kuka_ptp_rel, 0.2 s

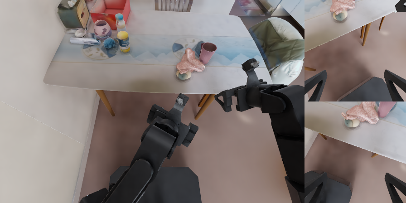R joints 1 28 1 -120 -32 3 75, 483 -249 178, 61 22 -77, 34 -94 0, 99. L joints -8 2 -43 118 -12 8 -66, 401 -55 151, 64 -37 -67, -50 -86 0, 99. Torso joints 53. Base. Camera 218 24 573, 50 0 -86, 1 -100 1

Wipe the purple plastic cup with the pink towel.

R: GRIP(98.9)
SET_base({forward 10.0, left -1.9, turn_left 0.00})
